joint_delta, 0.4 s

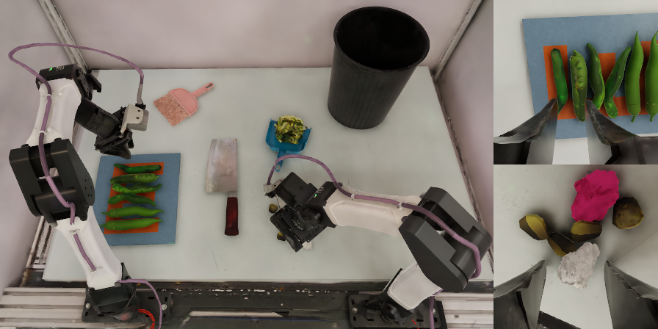R joints 48 90 45 -30 2 8, 176 -108 17, 19 17 -97, 65 -76 -1, 56. L joints 13 114 102 -89 33 106, 352 323 149, -1 -57 -82, -100 0 1, 26. Camera -174 6 968, 51 3 -86, 2 -100 -2

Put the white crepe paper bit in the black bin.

R503499495501503500501 L500500500500500500501
